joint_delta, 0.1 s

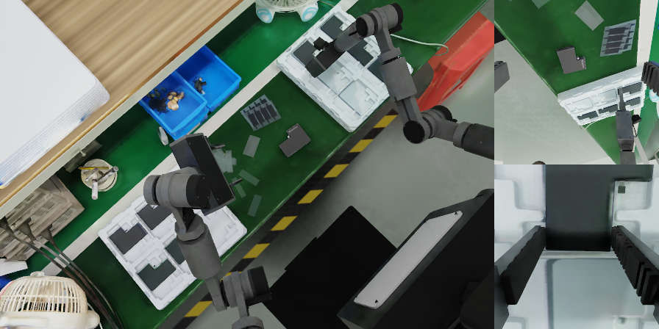R joints 141 -94 -66 -63 -16 94 -20, 556 -367 44, 28 0 -96, 1 -100 0, 43. L joints -137 -113 107 -87 -27 118 -115, 472 68 244, 2 -52 -86, 94 -29 19, 87. Camera 268 208 1187, 18 -17 -97, -70 -72 0

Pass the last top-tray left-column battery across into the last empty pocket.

R499498498486501507497489 L481489541522526510487499
